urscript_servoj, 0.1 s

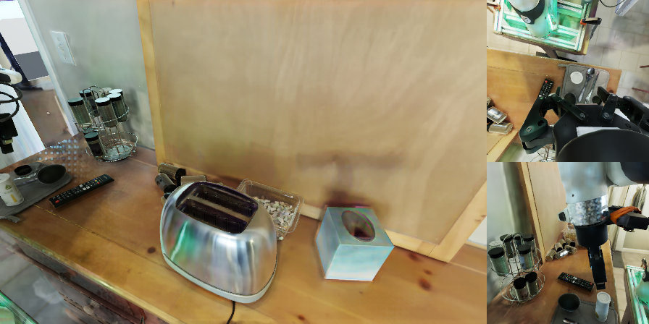R joints 24 -24 14 -144 12 108 19, 262 242 176, -20 -4 -98, -23 97 0, 87. Camera 81 -555 536, 74 34 -57, 45 -89 5
servoj([0.4201, -0.4170, 0.2402, -2.5051, 0.2067, 1.8804, 0.3292])
rq_move(1)

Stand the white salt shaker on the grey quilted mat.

servoj([0.3903, -0.5945, 0.2591, -2.5723, 0.1350, 1.9759, 0.4155])
